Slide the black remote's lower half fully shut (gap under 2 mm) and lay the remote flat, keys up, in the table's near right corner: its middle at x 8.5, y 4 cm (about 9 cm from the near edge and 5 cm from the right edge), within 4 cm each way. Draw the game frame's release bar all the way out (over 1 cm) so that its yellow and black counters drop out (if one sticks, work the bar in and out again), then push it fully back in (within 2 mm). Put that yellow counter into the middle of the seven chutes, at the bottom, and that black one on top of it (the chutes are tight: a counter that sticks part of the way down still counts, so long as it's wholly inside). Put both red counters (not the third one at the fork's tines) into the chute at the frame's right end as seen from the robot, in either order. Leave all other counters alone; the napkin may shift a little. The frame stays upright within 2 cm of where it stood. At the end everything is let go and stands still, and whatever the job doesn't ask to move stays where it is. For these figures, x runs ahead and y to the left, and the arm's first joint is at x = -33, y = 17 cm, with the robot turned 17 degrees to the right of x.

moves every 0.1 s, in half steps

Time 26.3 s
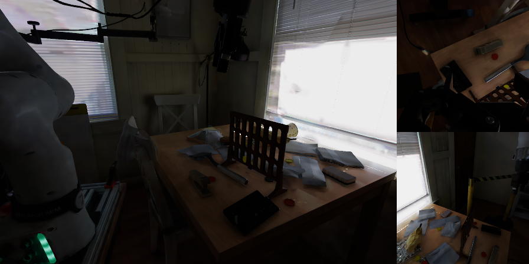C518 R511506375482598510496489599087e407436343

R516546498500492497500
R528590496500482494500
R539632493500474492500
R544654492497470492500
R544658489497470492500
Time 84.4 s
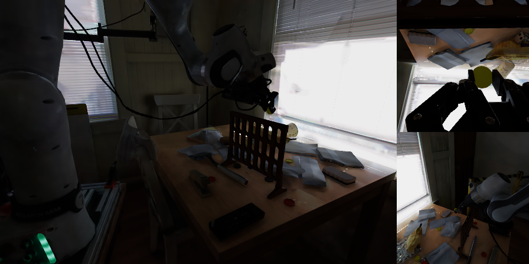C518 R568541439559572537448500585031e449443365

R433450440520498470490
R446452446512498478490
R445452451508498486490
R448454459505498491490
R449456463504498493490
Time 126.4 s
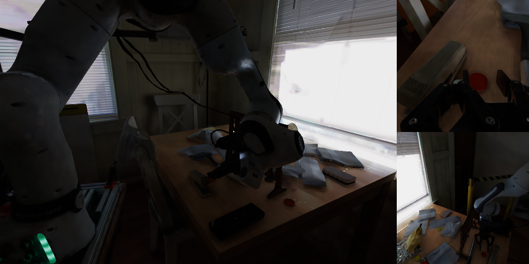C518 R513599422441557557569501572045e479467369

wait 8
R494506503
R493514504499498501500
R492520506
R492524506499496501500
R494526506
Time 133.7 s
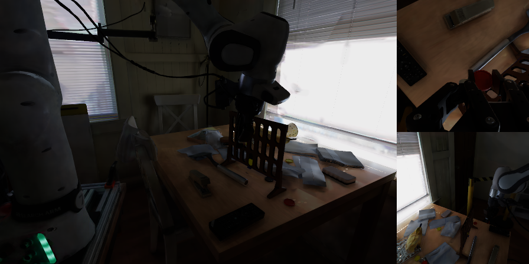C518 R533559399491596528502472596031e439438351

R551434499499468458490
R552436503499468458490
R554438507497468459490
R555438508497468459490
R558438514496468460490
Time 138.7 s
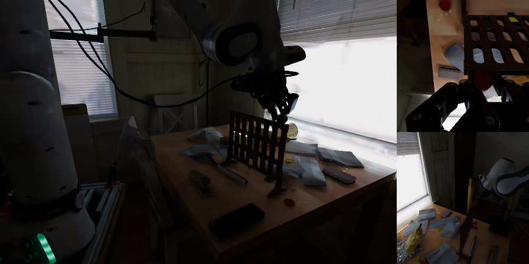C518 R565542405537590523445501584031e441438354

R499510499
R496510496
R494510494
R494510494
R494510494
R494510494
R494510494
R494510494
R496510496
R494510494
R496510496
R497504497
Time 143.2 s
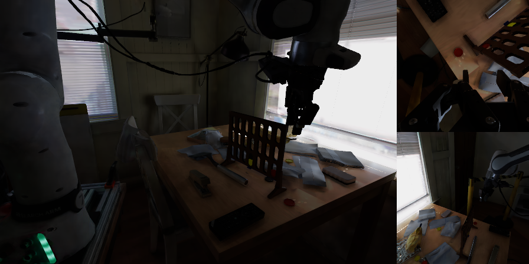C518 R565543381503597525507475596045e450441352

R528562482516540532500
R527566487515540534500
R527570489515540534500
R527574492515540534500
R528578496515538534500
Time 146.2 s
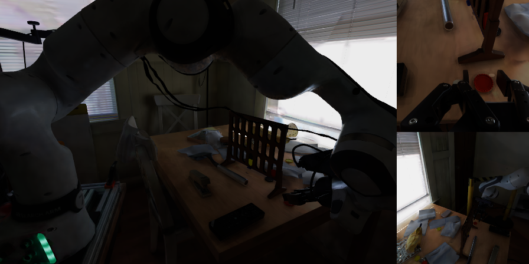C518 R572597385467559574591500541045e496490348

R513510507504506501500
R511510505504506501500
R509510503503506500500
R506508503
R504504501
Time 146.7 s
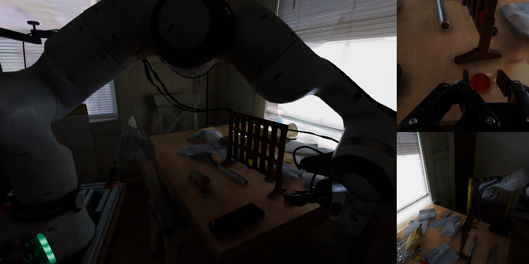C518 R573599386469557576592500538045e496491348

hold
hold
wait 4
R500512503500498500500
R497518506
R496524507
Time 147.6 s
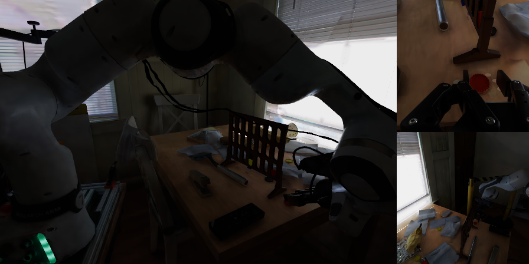C518 R573599387469557576592499538045e497492348

R497526509499496501500
R499524507
R502522504
R501524501
R501522499
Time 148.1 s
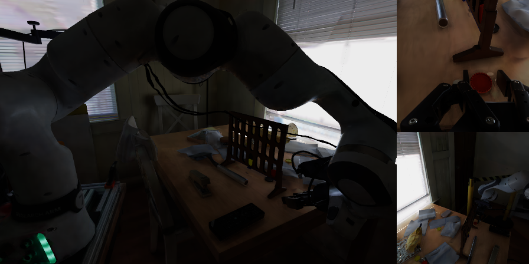C518 R573603388468557576592500539045e497495348

R501518499
R501514499
R501508499
R501506499
R501506499
R500506500
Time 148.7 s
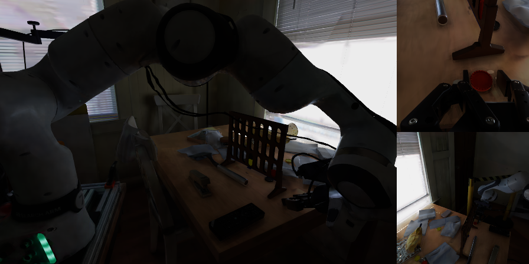C518 R573604388468557576592500539045e498496348

R499506499
R499506499
R499504499
hold
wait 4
R497502497497498500474
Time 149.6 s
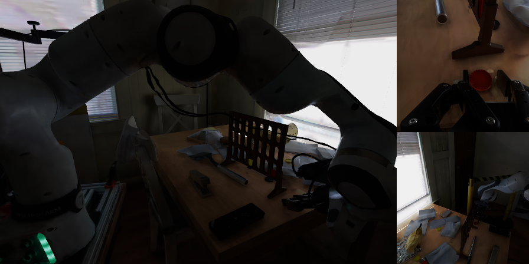C518 R573604388468557576592500539043e498496348

R499502499497498500474
R499502499497498500478
R497504500500500500488
R497504500500500500488
R497504500500500500488
R497504500
R497504500
R497504500
R497504500
R497504500
R497504500
R497504500
R497504500
R497504500
R497504500
R497504500
R497504500
R497504500
R497504500
R497504500
R497504500
R497504500
R497462486497496494490
R496420472494492489490
R493396463489484476490
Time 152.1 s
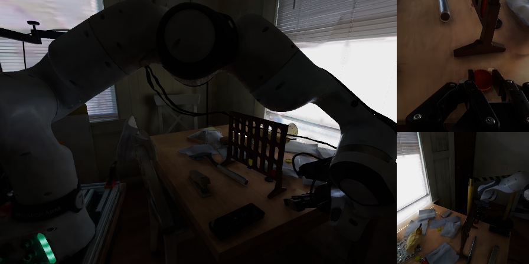C518 R573603386467560573590498543031e497494349

R491376463488480466490
R484368468485476461490
R475372474485474458490
R471376478485472458490
R466380481486470459490
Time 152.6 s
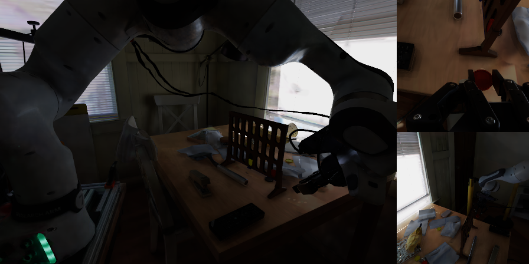C518 R575585380472575560580483558031e489476353

R464382483488468461490
R466384484488468461490
R466386487490468461490
R466386490490468461490
R466390492490466461490
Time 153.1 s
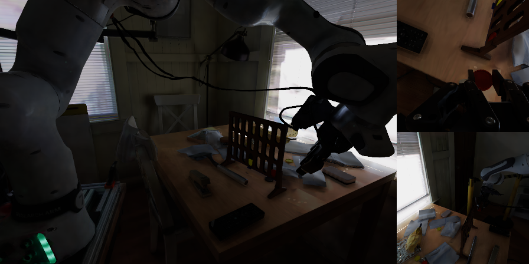C518 R573569378481586547559472575031e477460355

R467390497490466461490
R466394501490464461490
R466398504489464462490
R466402507489464462490
R469406509491464463490
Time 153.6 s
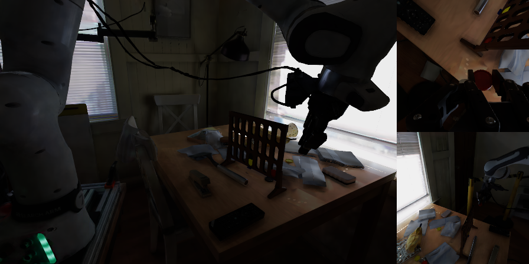C518 R571554379493593536532468589031e464449355

R469412512491462463490
R469416515491462463490
R471422519492462462490
R470426523492462462490
R470432529491460463490
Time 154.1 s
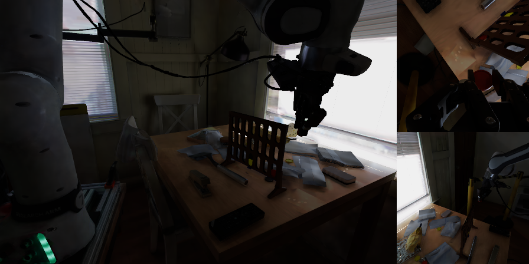C518 R570543383507596528503471596031e452443353

R468436533491460463490
R470444538492460465490
R471450539492460465490
R471458542491460463490
R473464546491460463490
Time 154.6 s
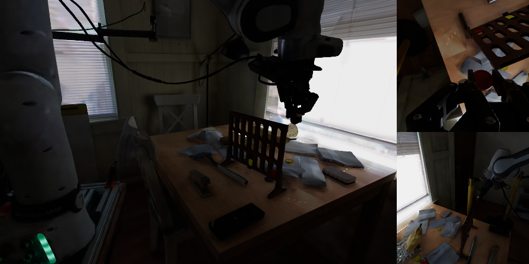C518 R568537391521594525473481594031e444439352

R473472546492462465490
R474476545494466469490
R478480535494470475490
R481480526494476478490
R484478520495480482490
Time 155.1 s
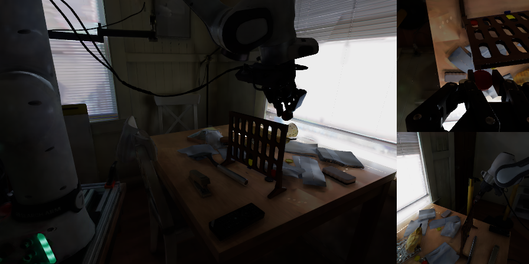C518 R566538400532591525453493588031e440438352

R485478516498484484490
R486476515500486486490
R488476513500488486490
R486476515498488487490
R486476512500490489490
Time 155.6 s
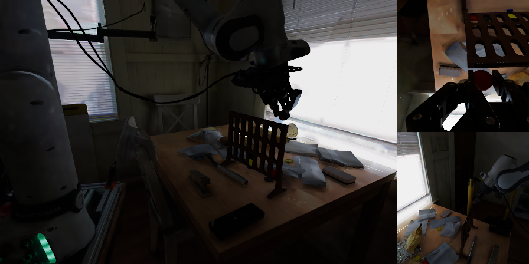C518 R566539404537589526445498584031e440438352

R487476507500492492490
R489474500500494494490
R491472497
R491472497
R491472497
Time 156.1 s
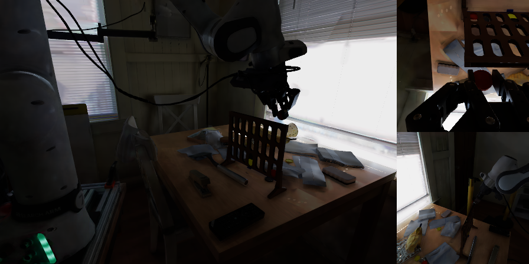C518 R565538405538589526443500582031e439438352

R490476496
R491484495
R494494494
R497500494
R501504496
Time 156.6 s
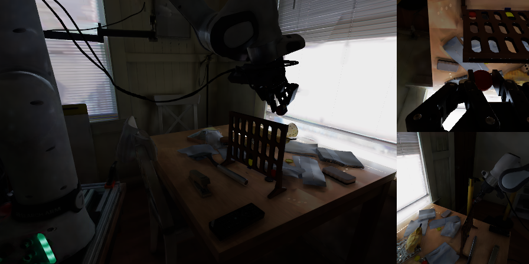C518 R564535404539588527443500582031e436437350

R503504497
R503504500
R504504501
R503504503
R503504503
R504502501
R504502501
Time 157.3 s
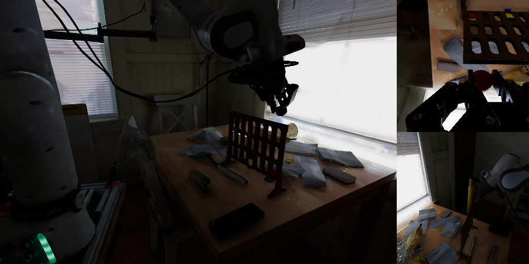C518 R563536404539588527443500582031e436437350

R504502501
R504502501
R504500501
R507498501
R504498501
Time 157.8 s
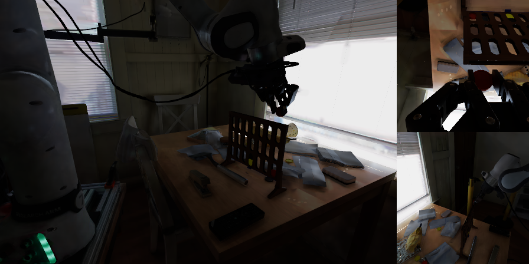C518 R564536404539588527443500582031e437437350

R504498501
hold
hold
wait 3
R500508500
R500514500
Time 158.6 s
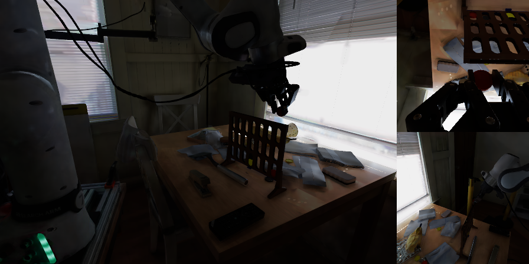C518 R564536404538588527443500582031e437437351

R501518501500500503490
R503520503
R504520501499500501490
R506518503
R504512504
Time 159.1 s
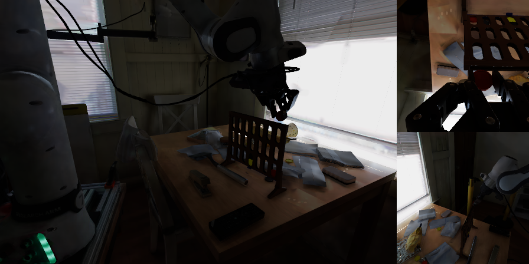C518 R564540404537590525443500582031e439438352

R504506504
R504502504
R504498504
R503498503
R503498503
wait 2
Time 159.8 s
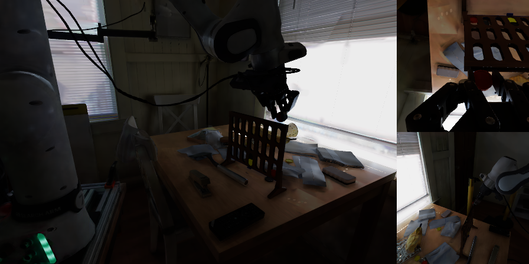C518 R564540404537590525442501582031e439438352

hold
hold
hold
hold
hold
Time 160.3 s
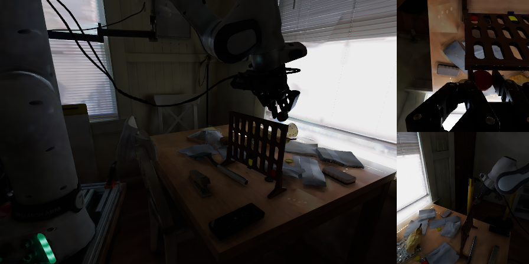C518 R565540404537589526443501582031e440438353

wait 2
R496504502500500503490
R496508502
R496512502
R496514502497500503490
R500512503
R503508506
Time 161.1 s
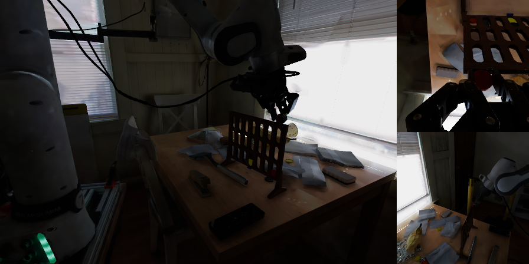C518 R564542405536590525442500582031e440438353

R507506504
R511504505
R507504501
R503506500499500501490
R501504499
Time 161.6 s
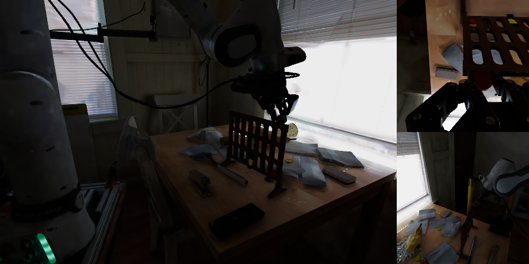C518 R565543405536590525442500582031e441438354

R501504499
R501504499
R501504499
R501504499
R501504499
R501504499
R501504499
R501504499
R499504499
R499504499
R497504497
R497504497
R497504497499500501514
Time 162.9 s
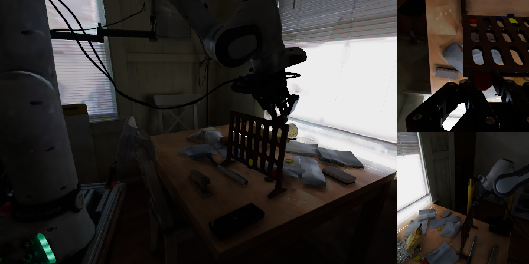C518 R565543405536590525442500582031e442439354

R497502497499500501514
R497502497499500501514
R500496497500500500505
R501492499
R501492499
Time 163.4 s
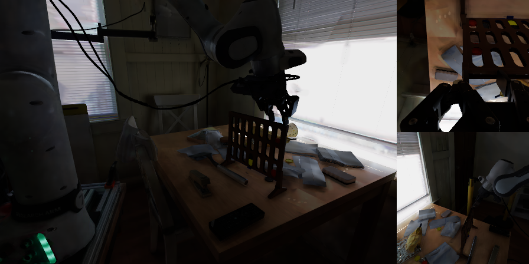C518 R565545405535590524442500582045e442439354

R501492499
R501492499
R500492500
R500494500
R497496500
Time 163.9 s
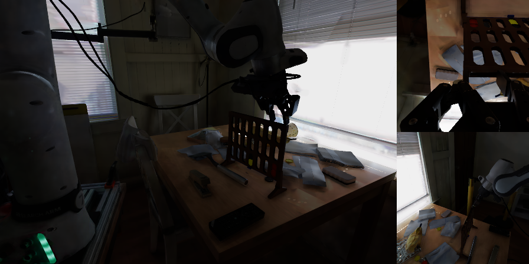C518 R565544405535590524442500582045e442439354

R497496500
R497498500
R497498500
R497498500
R497498500
R497498500
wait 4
R470484499
R443466502
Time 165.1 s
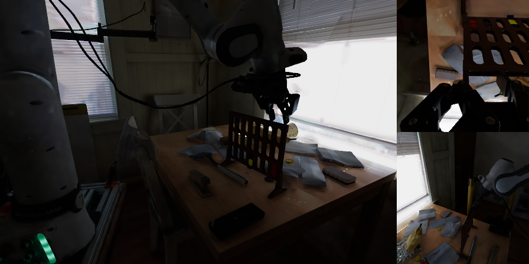C518 R564543405535590524442501581045e441438353

R417468506
R400478513
R399492514
R421500511
R435504510
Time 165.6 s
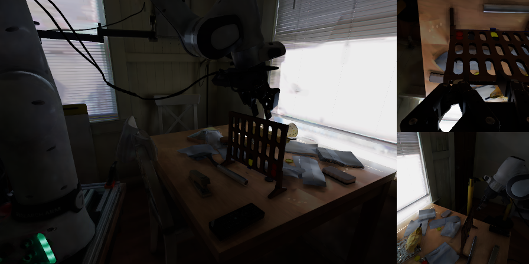C518 R550540406534591524441501581045e430436347

R448504508
R455502510
R462500511504504496500
R469498512503504494500
R475498512503504494500
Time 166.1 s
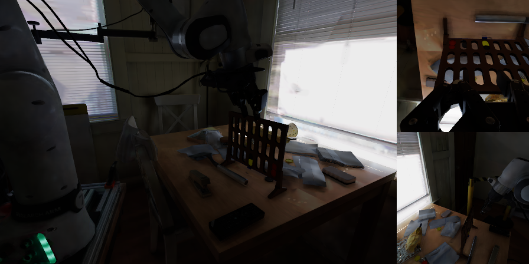C518 R542541407533592524441500581045e425435344

R479498510503504494500
R482498510504504496500
R483498509504504496500
R487498507503504494500
R493498507503504494500
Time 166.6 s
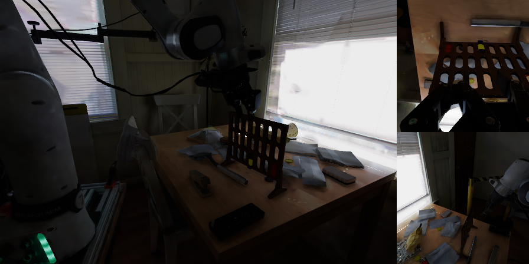C518 R538541408533592523441500581045e423435343

R497496506504504493500
R502496504504504493500
R503496506503504494500
R504496504504504496500
R503498503
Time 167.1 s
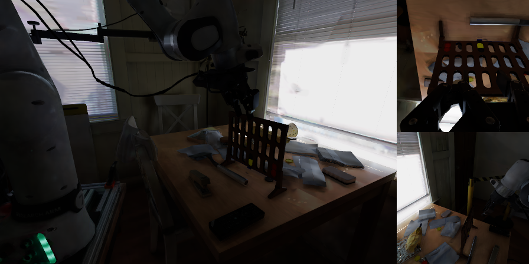C518 R538541408534591524442500581045e422435343

hold
hold
hold
hold
hold
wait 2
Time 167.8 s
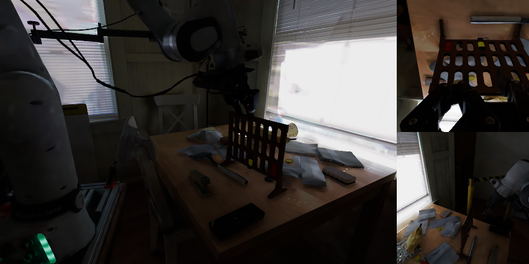C518 R538541408535590524443500582045e422435343

hold
hold
hold
hold
hold
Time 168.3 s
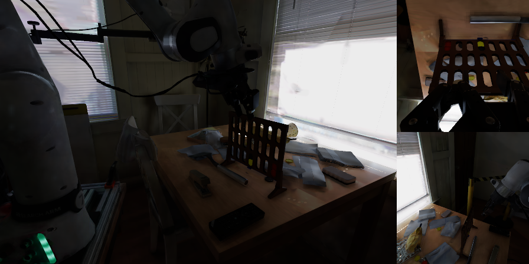C518 R538541408535590525443500582045e422435343

hold
hold
hold
hold
hold
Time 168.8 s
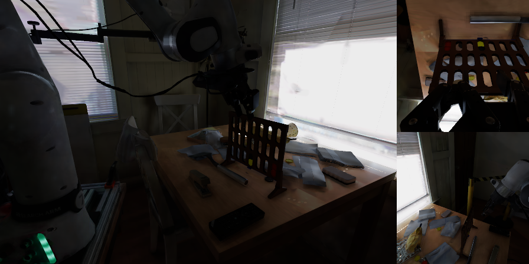C518 R538541408535590525443500582045e422435343

done
